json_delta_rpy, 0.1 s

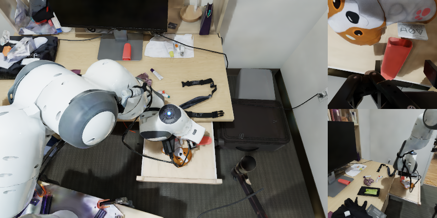R 478 -374 -1, 17 -30 -94, 86 50 0, 66. Camera 136 -326 928, 43 11 -89, 25 -97 0

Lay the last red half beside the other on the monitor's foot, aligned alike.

{"arm": {"position": {"x": 0.9, "y": -2.7, "z": -3.4}, "rotation": {"roll": 0.1, "pitch": 0.0, "yaw": -3.2}}}
